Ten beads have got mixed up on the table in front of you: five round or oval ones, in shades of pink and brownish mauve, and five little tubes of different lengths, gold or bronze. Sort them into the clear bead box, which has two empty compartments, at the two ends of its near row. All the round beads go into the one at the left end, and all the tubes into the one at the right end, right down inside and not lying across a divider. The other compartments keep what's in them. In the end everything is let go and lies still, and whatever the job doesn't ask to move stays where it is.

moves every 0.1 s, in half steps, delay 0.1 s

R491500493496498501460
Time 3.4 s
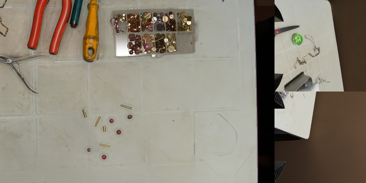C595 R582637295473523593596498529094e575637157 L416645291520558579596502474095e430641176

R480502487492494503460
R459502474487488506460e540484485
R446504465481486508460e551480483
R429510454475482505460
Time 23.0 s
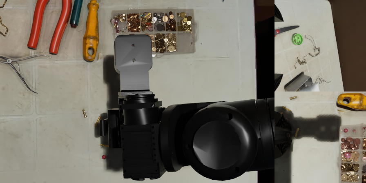C595 R513681236500600500600500506015e592586236 L416645291520558579596502474095e430641176

R500500500500500500488
R500500500500500500493
R500500500500500500493
R500500502500500500493
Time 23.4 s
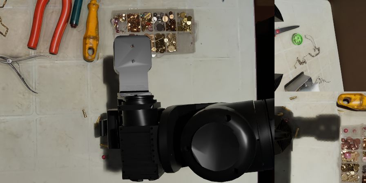C595 R513681236500600500600500506007e591585236 L416645291520558579596502474095e430641176

hold
R499484504
R499466508
R493452539
R489446569
R488464605
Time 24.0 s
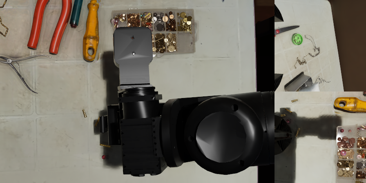C595 R513675239501600498600499507007e591582237 L416645291520558579596502474095e430641176

R484482621
R487494613
R487498599
R491506569e475518507
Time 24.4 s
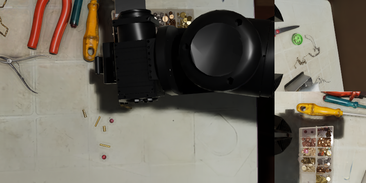C595 R511673260501600499600499507007e586578240 L416645291520558579596502474095e430641176

R492512547e484526502
R493514519
R493508509
R494502503
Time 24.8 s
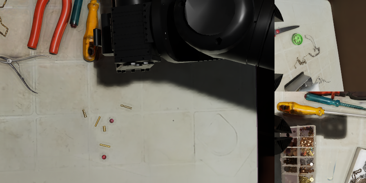C595 R511675268501600500600499506007e583581241 L416645291520558579596502474095e430641176

R494500501
R494498501
R494498501
R496498501
R496498501
R496496501
R496498501
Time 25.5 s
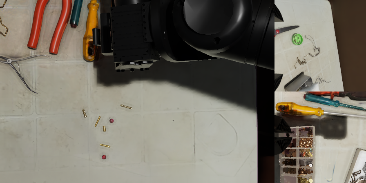C595 R510676268500600500600500506007e583581241 L416645291520558579596502474095e430641176

hold
hold
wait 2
R500500500500500500514
R500500500500500500507
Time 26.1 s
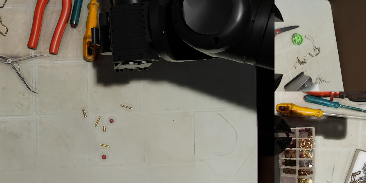C595 R510675268500600500600500506008e583581241 L416645291520558579596502474095e430641176

hold
hold
hold
hold
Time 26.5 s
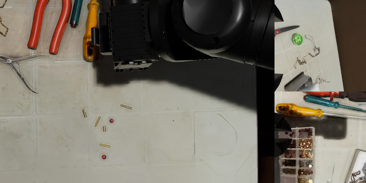C595 R510675268500600500600500506014e583581241 L416645291520558579596502474095e430641176

hold
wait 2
R500488488500500500505
R497476475500502500505
R490480440500504500500
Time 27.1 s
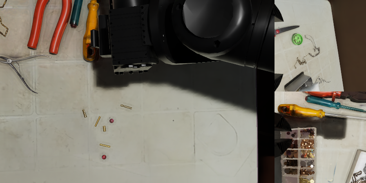C595 R510674266500600500600500506016e583582241 L416645291520558579596502474095e430641176

R484490411500508500500
R482500379498508502500
R482502364498508500500
R483504354498508500500
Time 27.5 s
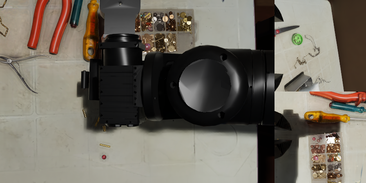C595 R506672249500600501600500499018e587584239 L416645291520558579596502474095e430641176

R482506352496506499500
R488508377496504499500
R491510404496504499500
R500514443
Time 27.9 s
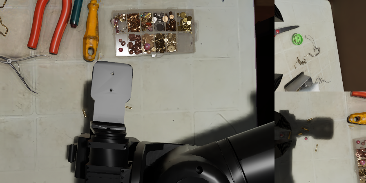C595 R502672225499600501600501493018e584592237 L416645291520558579596502474095e430641176

R502516468e478486515
R506512489e484478516
R508504497
R506504497
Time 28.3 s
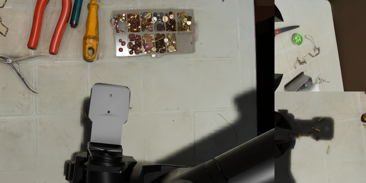C595 R502674220499600500600501492018e581593238 L416645291520558579596502474095e430641176

R504502497
R504502497
R504502497
R504502497
hold
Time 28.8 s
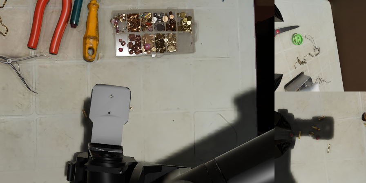C595 R502674219500600500600500492018e581592238 L416645291520558579596502474095e430641176

hold
hold
R500512500
R498524498
R498528498
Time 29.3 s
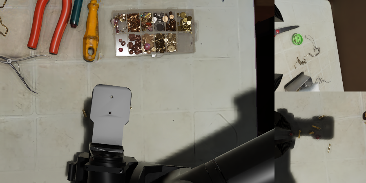C595 R502676219500600500600500492018e581592238 L416645291520558579596502474095e430641176

R498526498e485492508
R498520500e484486512
R501512504
R502508502
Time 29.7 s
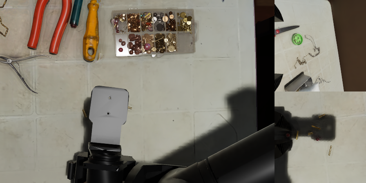C595 R502680219500600500600500492018e578592239 L416645291520558579596502474095e430641176

R500504500
R498502500500502500481
R498502500500502500481e491488507
R498502500500500500488e491488507
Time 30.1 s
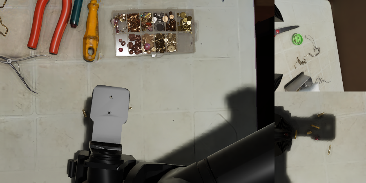C595 R502681219500600500600500491009e578592239 L416645291520558579596502474095e430641176

R500502500502498500494
R500502500500500500494
R502502498500500500494
hold
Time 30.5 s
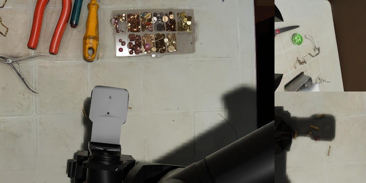C595 R502681219500600501600500492006e577591240 L416645291520558579596502474095e430641176

R502484502
R503466506
R504452543500496502494
R504446575502494502494
R507462616504496503494
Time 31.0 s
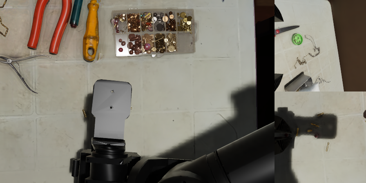C595 R504675222501600498600499495006e580586241 L416645291520558579596502474095e430641176

R511482631504492503494
R517490642504494503494
R518492640504496503494e510486497
R513494625504496501494e502502498
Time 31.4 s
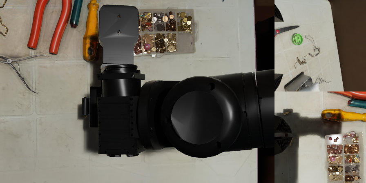C595 R508673246501600499600499502006e585578241 L416645291520558579596502474095e430641176

R510498606502496500494
R502504573
R499508552504498503494
R495508526e494516499
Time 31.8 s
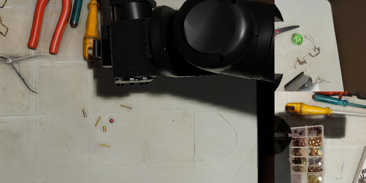C595 R511674264501600499600499505006e584578241 L416645291520558579596502474095e430641176

R496508512e499518496
R492502503
R491494507
R491494505
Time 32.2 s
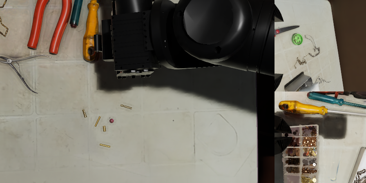C595 R511676266501600500600499506006e583580241 L416645291520558579596502474095e430641176

R491494505
R491494505
R491494505
R493494505
R496496503
R497498504
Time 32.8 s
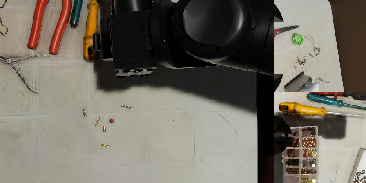C595 R511676266501600500600499506006e583580241 L416645291520558579596502474095e430641176

hold
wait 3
R500500500500498500514
R500500500500498500508
R500500500500500500506
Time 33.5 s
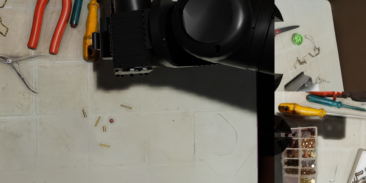C595 R510675267500600500600500506010e583580241 L416645291520558579596502474095e430641176

hold
hold
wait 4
R500488488500496500500
R497476479500494500500
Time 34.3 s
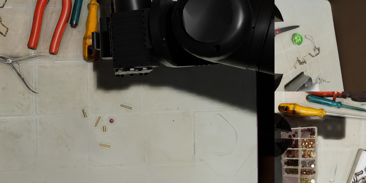C595 R510675266500600500600500507013e583580241 L416645291520558579596502474095e430641176

R493480449500484500500
R489492420500474502500
R486500393498466500500e511518491
R490506380496466497500e505524493
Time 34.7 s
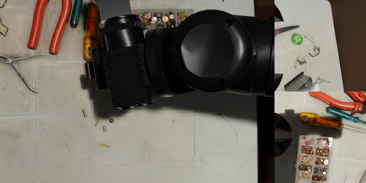C595 R508672255500600501598500521013e585579241 L416645291520558579596502474095e430641176

R486506395496470501500
R492506422498474500500
R500514452498482498500
R502518472498488498500
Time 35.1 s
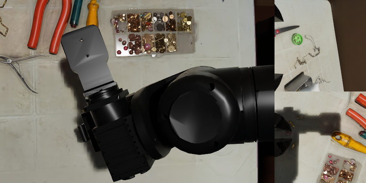C595 R505672238499600501592501539013e585582240 L416645291520558579596502474095e430641176

R504514488
R503508492
R505506495
R505506495
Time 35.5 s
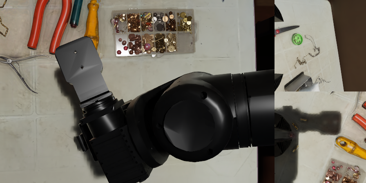C595 R505674236500600500591500542013e584583240 L416645291520558579596502474095e430641176

R505506495
R504504497
hold
hold
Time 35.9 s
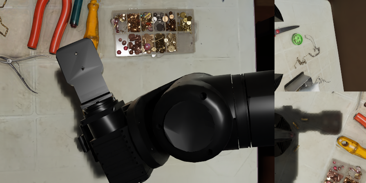C595 R505674235500600500590500543013e584583240 L416645291520558579596502474095e430641176

hold
R500512498
R500524498
R501528496
R500524498
R500516500
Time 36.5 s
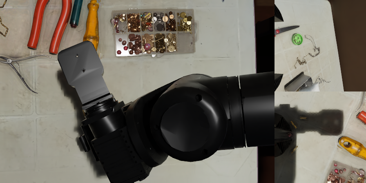C595 R506678235500600500590500543013e584585240 L416645291520558579596502474095e430641176

R500512500
R500506500
R500504500
R500502502500500500486
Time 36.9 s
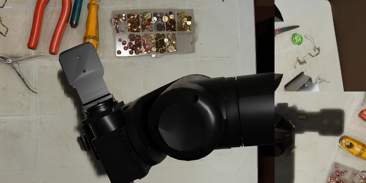C595 R506681235500600500590500543013e583586240 L416645291520558579596502474095e430641176

R500502500500500500486
R498500500500500500492
R498500500500500500495
R500500500500500500495
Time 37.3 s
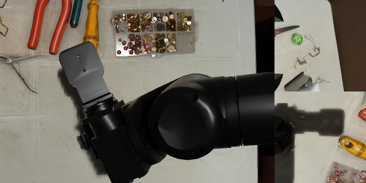C595 R506681235500600500590500543006e583586240 L416645291520558579596502474095e430641176

R500500500500500500495
hold
R501484504500502500495
R501466506
R501452540502510502495
R499446570502516502495
R504462605504520503495
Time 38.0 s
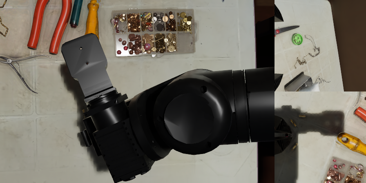C595 R507675238501600498592500539006e584583240 L416645291520558579596502474095e430641176

R506480622504522503495
R507494614502522500495
R503498599502518500495
R499504568502514502495
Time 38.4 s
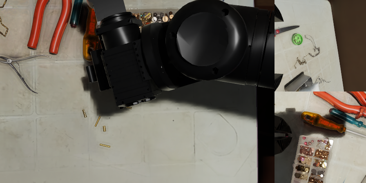C595 R509673259500600499597500525006e583580241 L416645291520558579596502474095e430641176

R500510548502512502495e490518501
R495510522500508500495e494520497
R495508507
R494500503
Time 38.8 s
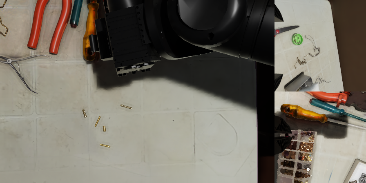C595 R509676267501600499598499518006e581582242 L416645291520558579596502474095e430641176

R495496505
R493494505
R493494505
R494494503
R494494503
R496496501
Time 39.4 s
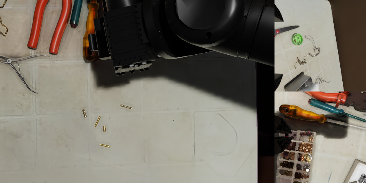C595 R509676267501600500598499518006e581582242 L416645291520558579596502474095e430641176

hold
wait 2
R500500500500500502514
R500500500500500502511
R502500500500500500509
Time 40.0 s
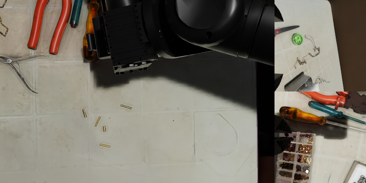C595 R508675267500600500598500518010e581582242 L416645291520558579596502474095e430641176

hold
hold
hold
hold
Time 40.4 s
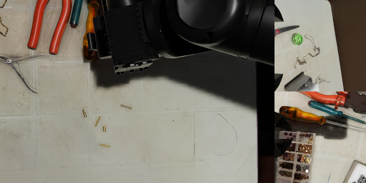C595 R508675267500600500598500518016e581582242 L416645291520558579596502474095e430641176

R495488491
R491476481
R474480452500498500500
R461490428500494500500
R449500398500490502500
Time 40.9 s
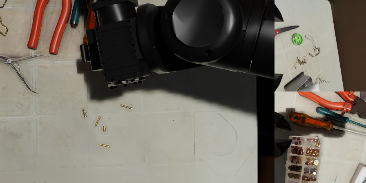C595 R507672263500600500598500518016e582582242 L416645291520558579596502474095e430641176

R444502388500490502500
R455506403498490500500
R468510425498492498500
R486514458
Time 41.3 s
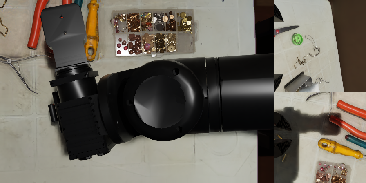C595 R495672243499600501597501524016e577586242 L416645291520558579596502474095e430641176

R495516475
R501514492e491488505
R501508494e493486507
R504502499
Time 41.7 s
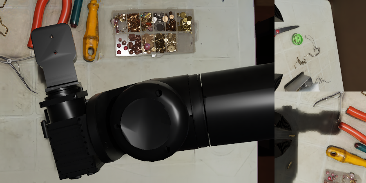C595 R493674238499600500597501525016e575587242 L416645291520558579596502474095e430641176

R504504497
R504504497
R504504499
hold
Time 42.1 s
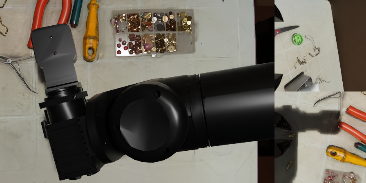C595 R493674238500600500597500526016e575587242 L416645291520558579596502474095e430641176

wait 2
R502514500
R502526500
R502530498
R501528496
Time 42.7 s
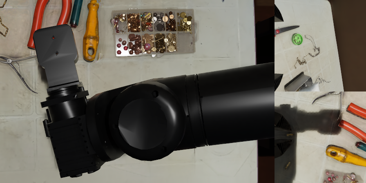C595 R494676238500600500597500525016e574587242 L416645291520558579596502474095e430641176

R500520498
R500514498
R498508498
R498506498
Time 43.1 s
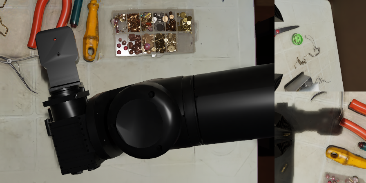C595 R494680238500600500597500525016e573589242 L416645291520558579596502474095e430641176

R500504498500498502483e497492504
R500504500500498502483e497490504
R502502500500500498490
hold
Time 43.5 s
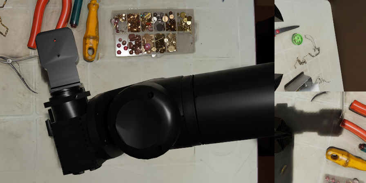C595 R493681238499600500597501526003e573588242 L416645291520558579596502474095e430641176

hold
hold
hold
R504486501
R506470503
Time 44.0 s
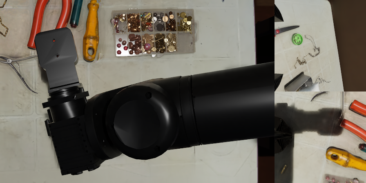C595 R494681238500600500597500526003e573587242 L416645291520558579596502474095e430641176

R523452523
R539442542
R564458561502504502498
R576476569
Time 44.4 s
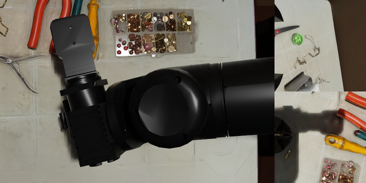C595 R501674242501600499597500526003e580582242 L416645291520558579596502474095e430641176

R585488574502506502498
R587494574502506500498
R591498573
R589496573502504500498
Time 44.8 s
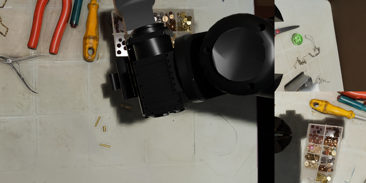C595 R516672254500600499597501523003e591577238 L416645291520558579596502474095e430641176

R580502565e535496478
R571508558e524504483
R539512540502504500498
R522514529
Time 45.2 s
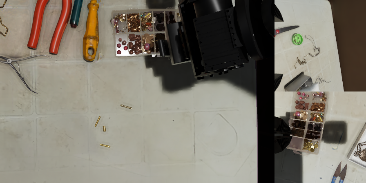C595 R534674267500600499598500521003e598575234 L416645291520558579596502474095e430641176

R506512513
R501508508
R496502503
hold
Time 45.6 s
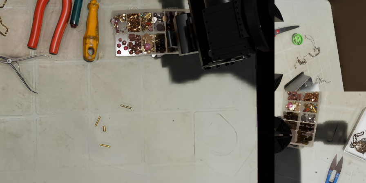C595 R537677269500600499598500520003e598576234 L416645291520558579596502474095e430641176

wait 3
R498498502502500502514
R498500502502500502507
hold
hold
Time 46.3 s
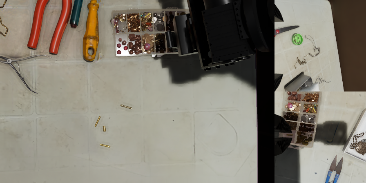C595 R536677269500600500598500521009e599577234 L416645291520558579596502474095e430641176

hold
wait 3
R497486496500496500507
R493472491500492500507
R472474470500466500506
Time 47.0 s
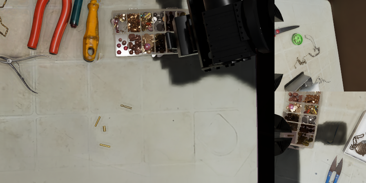C595 R536675269500600500598500522012e598576234 L416645291520558579596502474095e430641176

R454482449500444500500
R437492431500432500500
R435496425500430498500
R432498420498428500500
